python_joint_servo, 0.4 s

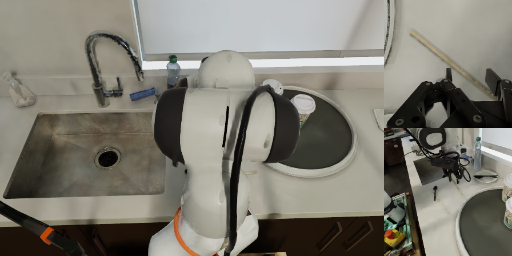R joints 21 -6 -28 -145 -6 140 -35, 445 -54 61, -1 -1 -100, -53 85 -1, 54. Camera -241 36 913, 65 -2 -76, -4 -100 0
arm.servo_j([0.369, -0.104, -0.491, -2.539, -0.105, 2.450, -0.606])
arm.gripper.move(0.054)

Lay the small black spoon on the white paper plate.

arm.servo_j([0.352, -0.338, -0.489, -2.753, -0.247, 2.451, -0.788])
